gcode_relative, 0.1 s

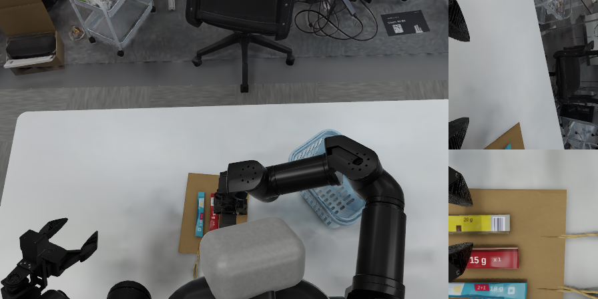R 326 24 40, -1 0 -100, 6 100 0, 47. L 265 435 189, 75 -33 -57, -39 -92 3, 92. Camera 23 32 1295, 38 1 -92, -2 -100 -1

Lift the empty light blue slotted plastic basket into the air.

T1 G91 G1 X4.7 Y-12.5 Z21.6 A0.0 B0.0 C0.9 S47.2
